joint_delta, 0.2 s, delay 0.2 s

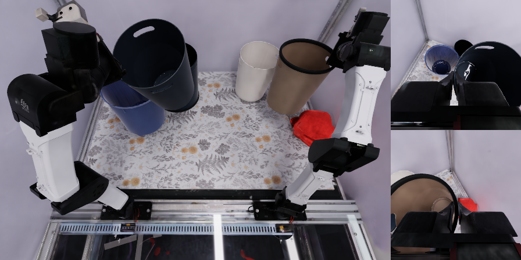R joints -17 106 131 -58 10 4, 443 -467 373, 75 -40 -53, -46 -89 2, 12. L joints -30 90 150 -83 -35 -31, 283 229 510, 94 12 -31, 21 -94 27, 5. Camera -123 13 858, 51 2 -86, 1 -100 -2

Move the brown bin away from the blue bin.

R473593612562541548488 L389488499563441448495
